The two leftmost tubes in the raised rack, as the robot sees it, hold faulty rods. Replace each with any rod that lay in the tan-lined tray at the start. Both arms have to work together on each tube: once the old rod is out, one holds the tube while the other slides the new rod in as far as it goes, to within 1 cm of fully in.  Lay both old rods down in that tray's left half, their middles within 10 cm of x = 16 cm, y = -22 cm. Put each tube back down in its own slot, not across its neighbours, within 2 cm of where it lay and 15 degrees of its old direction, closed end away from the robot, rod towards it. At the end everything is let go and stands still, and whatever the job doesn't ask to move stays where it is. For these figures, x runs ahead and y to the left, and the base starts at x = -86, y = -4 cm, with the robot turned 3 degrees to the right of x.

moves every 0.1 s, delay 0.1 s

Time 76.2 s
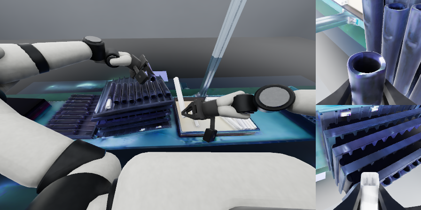C546 R525587316435567536424447462017e616516250 L495570366564571529431569482029e420526279

R451503493501486513490
R462498498501492508490
R471496500500497504490e491508523
R481495502e492498515
R489497502
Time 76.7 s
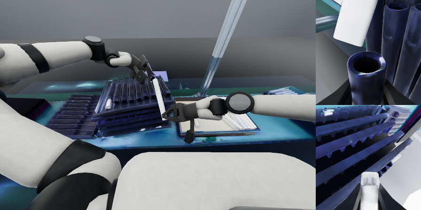C546 R506588314420555524441436450017e615527266 L495570366564571529431569482029e420526279

R495497503
R499499503
R501500503
R501500502
R500499502
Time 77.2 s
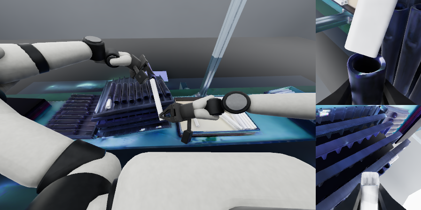C546 R504587314420555524442436450017e613527268 L495570366564571529431569482029e420526279

R500499502
hold
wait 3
R500500502
R500500503
R500502505
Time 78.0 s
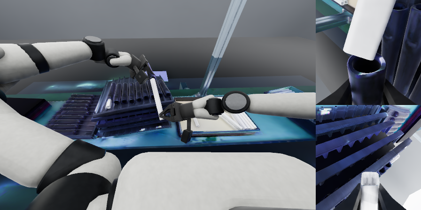C546 R504588315420555525441437450017e613527268 L495570366564571529431569482029e420526279

R500503508501500500490
R498504509e494496508
R497504509e493496509
R495502506
R494502503
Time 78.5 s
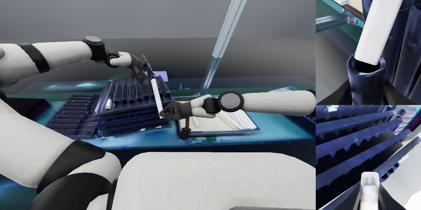C546 R504591319421556526439438450017e611527271 L495570366564571529431569482029e420527279

R499502503499500500490
R504502504498500500490
R503495500493500499490
R502489497488500497490
R502484496486500494490
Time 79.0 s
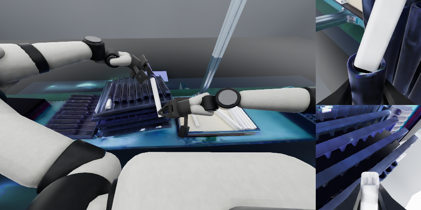C546 R502590320420555523441435452017e611527273 L494570367563571530431569481029e420527279

R501483496486500494490 L501498499
R503482498486500495490 L501498499
R505479501486500495490 L501499499
R506479503487500495490 L501499499
R506478505488501495490 L501498499
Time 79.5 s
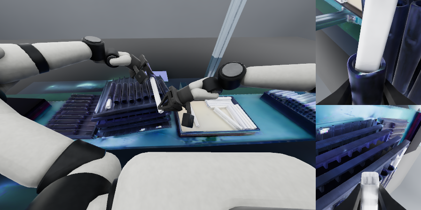C546 R502578317425566505436429472017e608520274 L494570367563571530431569481029e420527279

R505481506490501496490
R503485506493500496490
R502492505497500498490
R502498504
R502500501
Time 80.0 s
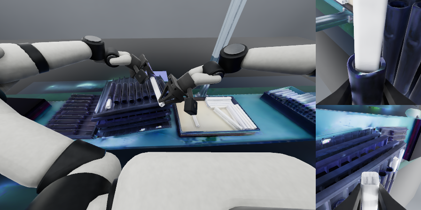C546 R503571318428569495432429482017e605516276 L494570367564571530431570481029e420526279

R502500501
R502499501
R502499501
R502499501
R502499501
R502499501
R502499501
R501499501
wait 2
R500499507
R499498513499499500490
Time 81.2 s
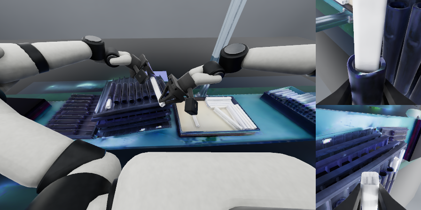C546 R503571318428570495432429481017e605516277 L495570366564571530431570482029e420526279

R495497525498499500490
R492498530498499499490
R490500532
R489501531e484520526
R489502534e484522526 L502501497
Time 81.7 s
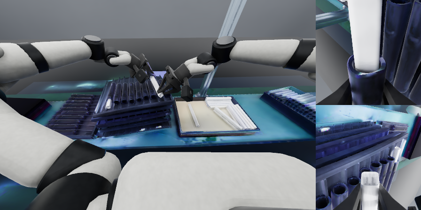C546 R501569331429570492432429480017e599519286 L494569368563571531431570481029e420526279

R489503535 L502502496
R490503532 L502502495
R491502530 L502502496
R492502524 L501501497
R493502520 L500501498
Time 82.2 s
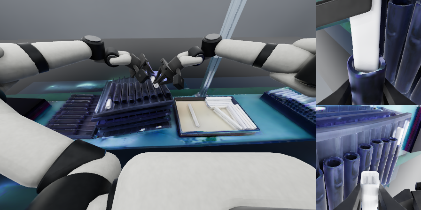C546 R497569347428569492433429481017e591526296 L495569367564570531432571482029e420526279

R495501512e489510509
R496501508e493509507
R498502503
R498501503
R499501502
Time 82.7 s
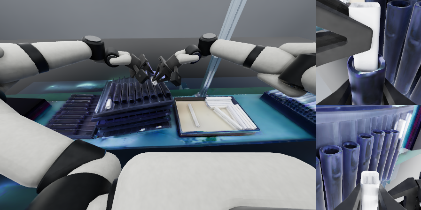C546 R496569352429570492433429481017e587529299 L494569367564571530431570481029e420526279

R499501502
R499501502
R499501502
R499500502
R499500502
R499500502
R499500502
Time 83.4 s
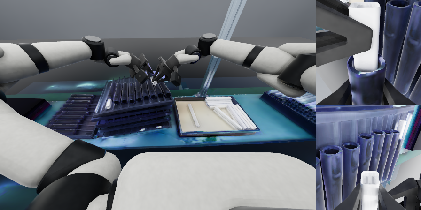C546 R496569352429570492432429481017e587530299 L494570367564571530431570481029e420526279

R499500502
R499500502
R499499502
R500500502500500500524
R500500502500500500524
R499499500500500500518
R496499494 L499497503
R497499495 L499498503
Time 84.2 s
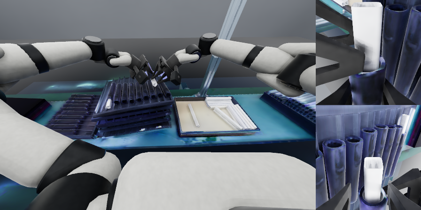C546 R497569354429570494431430482039e586530299 L495570366564571529431570482029e420526279

R498498496 L499498502
R498499497 L500498502
R501496497 L500498501
R504493498
R512486498 L492500499500500503490
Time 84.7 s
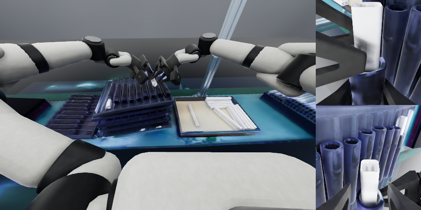C546 R496569353429570494432429481039e586530299 L495570366564571529431570482029e420526279

R518480497501501500500 L484501497499500506490
R520477496 L465504492497501514490e497487493
R518479496 L450506488495503520490e497484491
R514486497 L444503487495504522490
R509491498501500500500e507498495 L442502487495503523490
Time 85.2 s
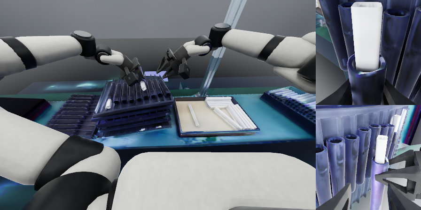C546 R503560352428569495432429482039e591524295 L479574362547585523417551480029e418523276

R505496499e505501498 L438505487494502524490
R502498499 L439505486494503524490
L439504487495503524490
L439504487494503524490
L440506487494503523490
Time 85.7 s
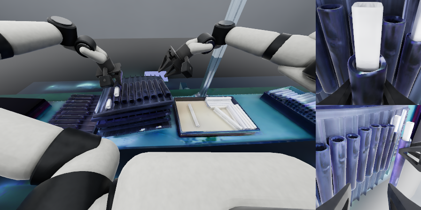C546 R505559351429570496432429481039e592524294 L448578355507599511402509482029e418518274

L441507487494503524490
L456515489495503518490
L469523492496502512490
L485530495498501506490
L495536496
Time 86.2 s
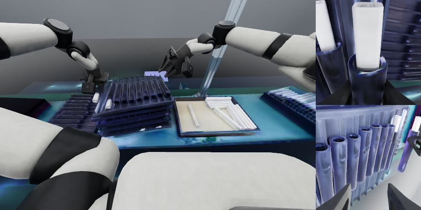C546 R505559351429570496432429481039e592524294 L426586351476597505404477486029e418518274

L501528498
L501521498
L501513499
L501509500
L501505499
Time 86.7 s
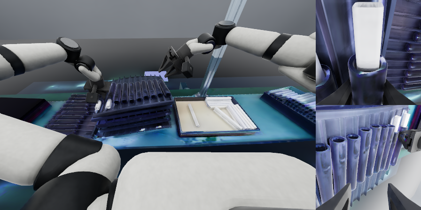C546 R505559351429570495432429481039e592524294 L425596350474597504404475486029e416525275

L501502499
hold
hold
L501500500500500499514
L501500500500500499506
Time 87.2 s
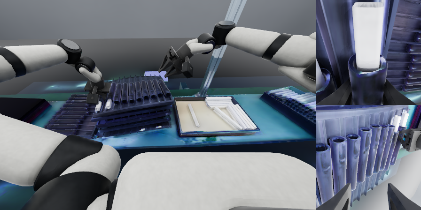C546 R505559351429570495432429481039e592524294 L425597350475597504404476486030e416525275

hold
hold
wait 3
L500496500
L500492500
L500482500
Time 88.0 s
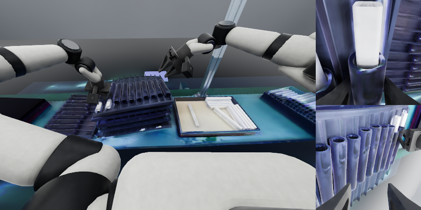C546 R505559351429570495432429481039e592524294 L425597350476597504404476486034e416525275

L500473499
L504470503
L508472505500500500500
L516482507500500499500
L523490510500500499500
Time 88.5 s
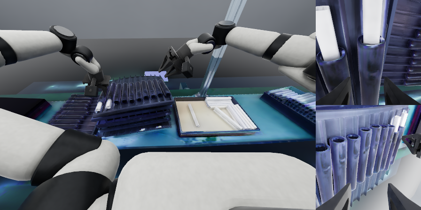C546 R505559351429570495432429481039e592524294 L429587351479598504403479486034e418519275

L525498511500500498500
L524501511
L513509505
L504514500
L500509499
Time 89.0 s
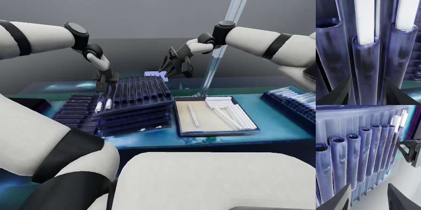C546 R505559351429570495432429481039e592524294 L437588355480598504403480486034e422516279

L500503499
hold
L501498500
L501498500
L501498500
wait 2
L499501501500499499500
L499503501
L498507502500498499500
